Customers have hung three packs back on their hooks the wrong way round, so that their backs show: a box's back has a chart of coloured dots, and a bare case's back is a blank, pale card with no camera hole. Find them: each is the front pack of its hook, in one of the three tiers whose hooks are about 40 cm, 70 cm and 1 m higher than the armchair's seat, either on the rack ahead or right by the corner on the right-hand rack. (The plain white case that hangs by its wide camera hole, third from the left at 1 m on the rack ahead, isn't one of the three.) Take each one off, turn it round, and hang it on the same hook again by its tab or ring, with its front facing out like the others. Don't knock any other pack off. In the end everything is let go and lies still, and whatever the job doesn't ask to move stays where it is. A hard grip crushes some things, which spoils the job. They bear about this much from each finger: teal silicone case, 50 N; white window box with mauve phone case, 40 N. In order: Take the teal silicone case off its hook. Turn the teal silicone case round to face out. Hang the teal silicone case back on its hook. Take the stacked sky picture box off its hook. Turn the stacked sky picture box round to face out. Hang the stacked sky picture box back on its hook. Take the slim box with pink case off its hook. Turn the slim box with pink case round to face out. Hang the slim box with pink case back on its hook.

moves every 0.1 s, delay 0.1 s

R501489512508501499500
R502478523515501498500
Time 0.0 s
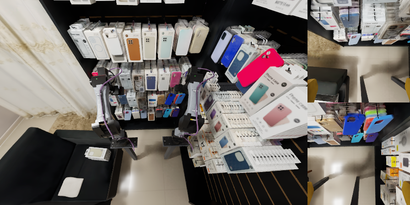C554 R557650383497590544600503502093 L431648379500588548600498503093

R502459536526502498500
R502441545534502497500
R499423546541502497500
R496409544545502497500
R494400537547502498500
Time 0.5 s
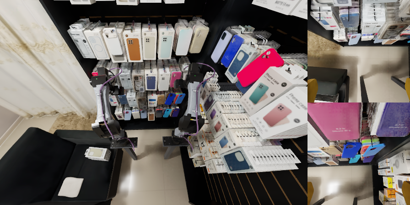C554 R558640395500576565600499501093 L431648379500588548600498503093

R493393530548501499500
R494386521548501500500
R493382514549501501500
R490378505549500501500
R488377498549499502500
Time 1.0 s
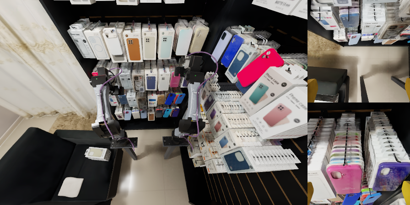C554 R556611407501539592600498500093 L431648379500588548600498503093

R488375491549499503500
R489375485549499503500
R490389486544499503500
R491403490538499504500
R494429503529499504500
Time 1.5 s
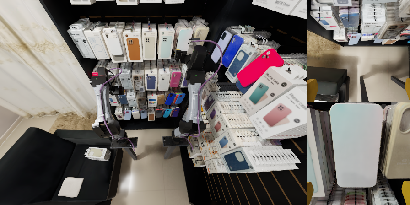C554 R551576407498492600600498502093 L431648379500588548600498503093

R495450515520500503500
R497469519513500503500
R498476516510500502500
R499479508509501502500
R499477502509501502500
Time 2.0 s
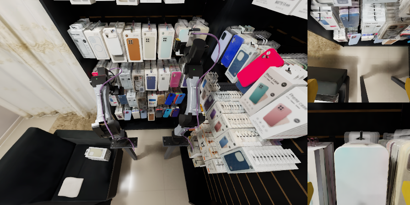C554 R549567416497479598600499503093 L431648379500588548600498503093

R499476497509501502500
R499476494509500502500
R500479493508500501500
R499480493508500501500
R499480493507500501500
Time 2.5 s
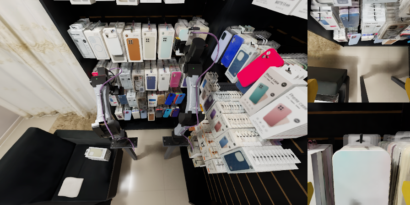C554 R549566417497478597600499503093 L431648379500588548600498503093

R499480493507500501500
R499483494506500501500
R499490496504500501500
R500497500
hold
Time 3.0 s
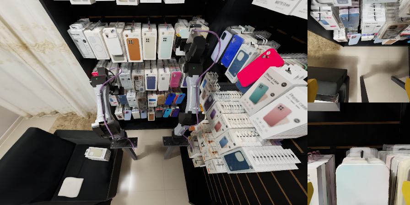C554 R549560416497471596600499503093 L431648379500588548600498503093

R501502501
R501502502
R500502502
R500502501
hold
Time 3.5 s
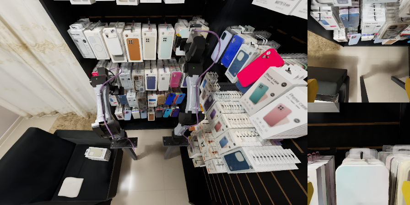C554 R549561416497471596600500503093 L431648379500588548600498503093

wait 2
R501502505
R502503511501500500500
R503505519
R504507525
R503507524
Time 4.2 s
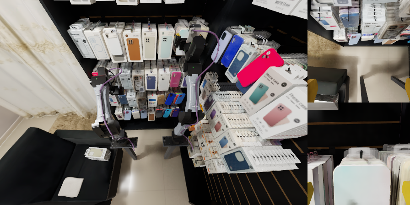C554 R549562419497471596600500503093 L431648379500588548600498503093

R502504519500500500500
R501498510
R502493505
R502495503
R502497504
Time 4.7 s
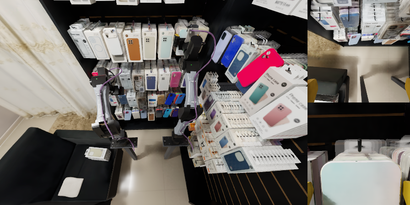C554 R549564426497473596600500503093 L431648379500588548600498503093

R502499506
R502499505
R502499504
R502499502
R503498501
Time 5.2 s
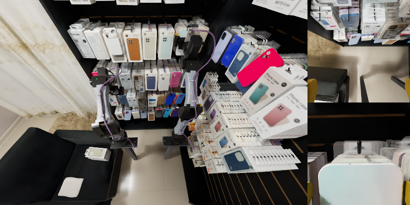C554 R549564427497473596600500503093 L431648379500588548600498503093

R502499501
R502498501
R502499501
R502499502
hold
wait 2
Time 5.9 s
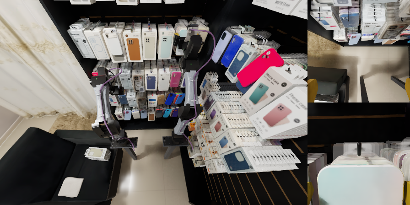C554 R549564428497472596600500503093 L431648379500588548600498503093

hold
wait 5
R500501499500500500493
R500500499500500500493
R500500499500500500486
R500501500500500500486
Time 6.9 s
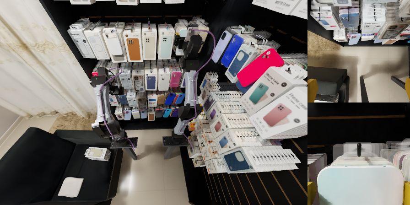C554 R549564428497471596600500503084 L431648379500588548600498503093

R500501500500500500490
R500501500500500500492
R500501500500500500493
R500501500500500500493
R500498500499500500490
R500495501498500500490
R500490500
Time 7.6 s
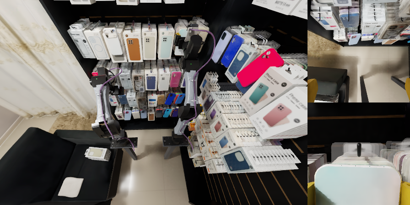C554 R549563428497471596600500503080 L431648379500588548600498503093

R500489500499500500490
R500497501
R500498499
R500497497
R500497497
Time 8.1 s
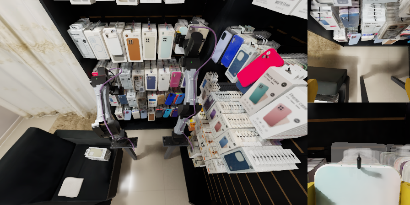C554 R549561428497472596600500503080 L431648379500588548600498503093

R500498497
R500497497
R500497497
R500497497
R500498497
R500498497
R500497497
R500498497
R500498498
R500498498
R500498498
R500498498
R500498498
R500498498
R500497497
R500497496
R500496494
R500496492
R500494489
R501493486
R501492481
R501491477
R501491475
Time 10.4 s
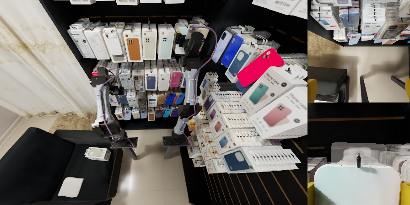C554 R550561427497473596600500503080 L431648379500588548600498503093

R501491474
R500491478
R500491483503500500490
R499494490
R500501500
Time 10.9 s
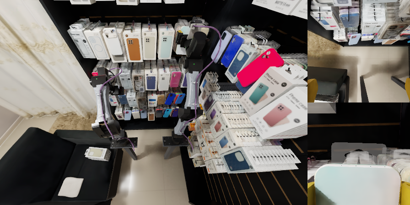C554 R550558419498472596600500503080 L431648379500588548600498503093

R500505505
R500505505
R500505505
R500505505
R500504504
R500502502
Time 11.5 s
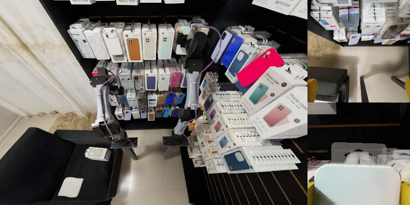C554 R550558420498472596600500503080 L431648379500588548600498503093

hold
hold
hold
hold
R501503491499501501490 L508500500502502494500
R503507482497503503490 L516501499504503489500
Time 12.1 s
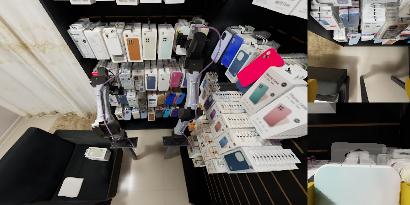C554 R550559420498472596600500503080 L431648379500588548600498503093

R502519467492506507490 L527502497507506481500
R501525454490510511490 L535499495511507475500
R496544446483514517490 L541494493515507470495
R489562447478516521490 L546492492517507466495
R487579458473517523490 L548492492517508464495
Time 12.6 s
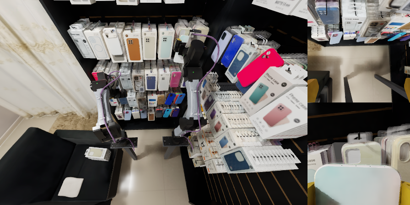C554 R547568407505482598599512497080 L439653375522584550597476498090

R489591469469518523490 L548491493517508463500
R489597477467519522490 L547489494518508463500
R487599478466519521490 L546488494518508463500
R486596476467518520490 L545485493518508463495
R487592473468518520490 L543483494518508463495
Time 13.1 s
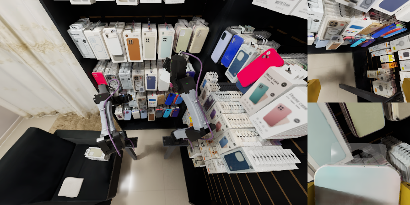C554 R533596394514517598591538480080 L454658370555561557579439489086

R486592476468517519490 L542480493518508463494
R481595479467516518490 L542478492519508464500
R478596480466515517490 L542477488519509465500
R476593479467514517490 L541476486519510466500
R477589478468512516490 L534478487516509471500
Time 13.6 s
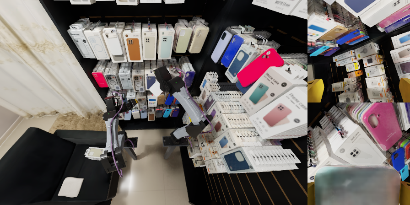C554 R522626388515553583572552454080 L469662365575525561547415477080

R477585478469510515490 L528478488515508476500
R481572480473508511490 L521484489511507482500
R484561482477506507490 L515488491509504488500
R491547484481504503490 L508486495508501493500
R495538486485503500490 L503485498508500496500
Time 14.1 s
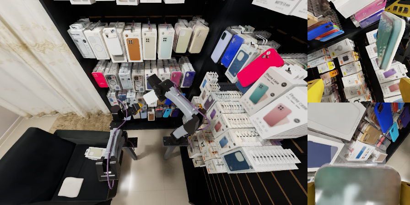C554 R514652384508577563554549432080 L479664360585502553522408469080

R499526490489501497490 L500485500507498497500
R501518492492501496490 L499488500506498498500
R502512494494500495490 L499491500505498499500
R503511495495500494490 L499492500505499499500
R504510495495500493490 L500493500504499500500
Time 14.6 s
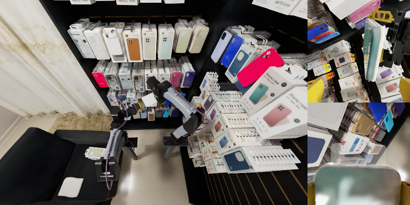C554 R512658382506582557551547428080 L480662360584498553520408466080

R504510495495500493490 L500496500
R504509495495499494490 L500498500
R506506494496499494490
R506503494498500495490
R505502495498500496490
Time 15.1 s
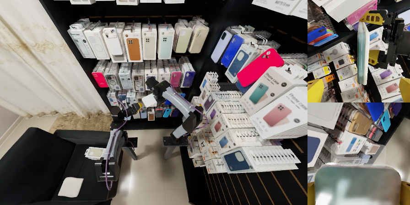C554 R512660382508583554552543426080 L480661360584496554520409463080

R504500498
R504499500
R503498502
R502498502
R501498502
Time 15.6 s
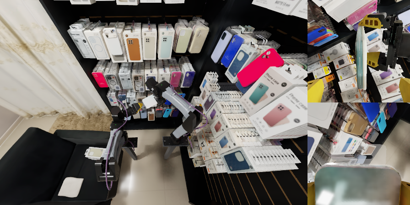C554 R512661380510584553554540426080 L480661360584496554520409463080

R500497502
R500498502
R499498501
R499498501
R499498501
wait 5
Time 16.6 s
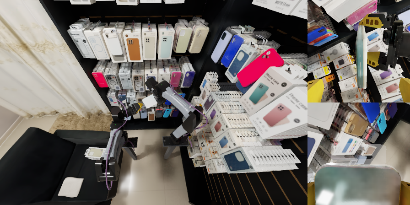C554 R512660381510584553554540426080 L480661360584496554520409463080

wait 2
L504497506502498500500
L508494513503495499500
L517494518503496499500
L520492522504495499500
L519491521504496500500
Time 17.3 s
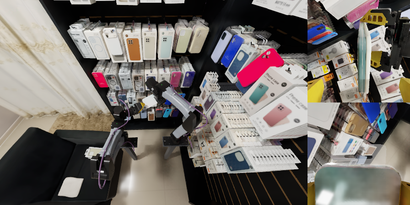C554 R512660381510584553554541426080 L485662362585498553519408465080

L515488518506496499500
L510487514506496499493
L509488510506498499493
L505488507506498499486
L502488506506498498486
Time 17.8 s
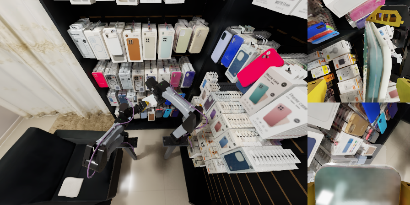C554 R512660381510584553554541426080 L492663366585500553521408467069

L500489504506498498486
L500489503505499498486
L500491502504500499486
L500491502504500499486
L500492502504500499486
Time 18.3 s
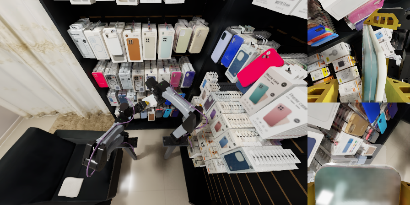C554 R512660381510584553554541426080 L492662366584499554521408466044

L500494501503500499486
L500496501502500499486
L500498500501500500486
L500500500500500500486
L500501500500500500488
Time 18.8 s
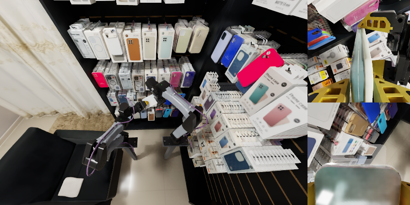C554 R512660381510584553554541426080 L492660367584496554520409463018

L500501500499500500493
L500501500499500500495
hold
hold
L500501500499500500505
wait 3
R500501499500500500514
R500501499500500500513
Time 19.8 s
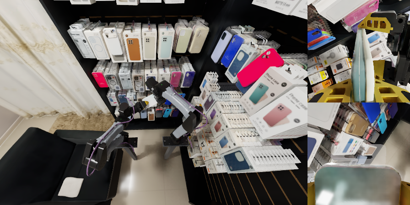C554 R512660381510584554554541426081 L492660367584496554519409463014

R500501499500500500510
hold
hold
hold
R505495494498500499500
R509489488497500498500
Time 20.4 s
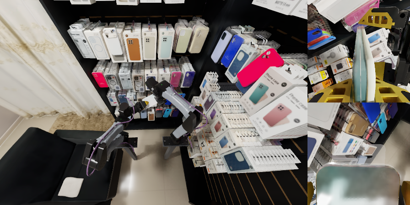C554 R512660381510584554554541426092 L492660367584496554520409463014

R512477486496501499500
R514467485496502500500
R511467489497503502500
R508475493496503502500
R506490495495502501500 L500500500516499511500
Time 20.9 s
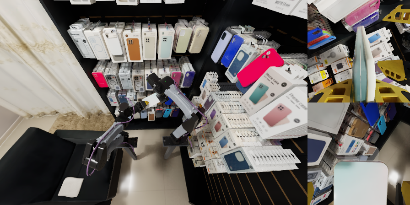C554 R515649378510584554553542426092 L492660367584497554520409463014

R504498496496502501500 L500500500532498521500
R502502495496501501500 L500500500551497533500
R500501497497501501500 L500500500563497541500
R500501497 L500499500571496547500
L500499500576496549500
